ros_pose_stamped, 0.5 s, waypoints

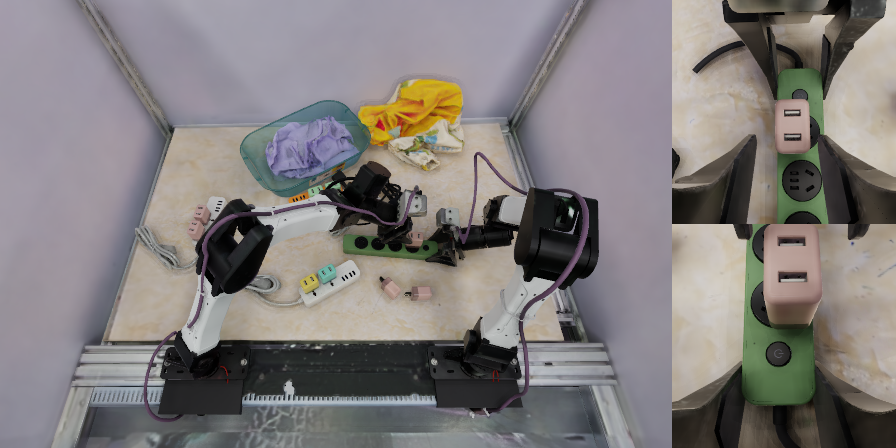R 278 -243 19, 9 89 -45, 99 -10 0, 46. L 296 -181 92, -7 -88 -48, -99 10 -4, 45. Camera -112 -22 857, 49 3 -87, 0 -100 -3
right_pose: {position: {x: 0.2785, y: -0.2433, z: 0.0186}, orientation: {x: -0.633, y: -0.572, z: -0.388, w: 0.349}}
right_gripper: {position: 0.0464}
left_pose: {position: {x: 0.2962, y: -0.1807, z: 0.0925}, orientation: {x: 0.569, y: -0.645, z: 0.355, w: 0.367}}
left_gripper: {position: 0.0447}

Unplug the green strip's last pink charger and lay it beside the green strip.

right_pose: {position: {x: 0.2766, y: -0.2460, z: 0.0119}, orientation: {x: -0.637, y: -0.577, z: -0.376, w: 0.345}}
right_gripper: {position: 0.0017}
left_pose: {position: {x: 0.2900, y: -0.1953, z: 0.0498}, orientation: {x: 0.579, y: -0.638, z: 0.339, w: 0.379}}
left_gripper: {position: 0.0000}
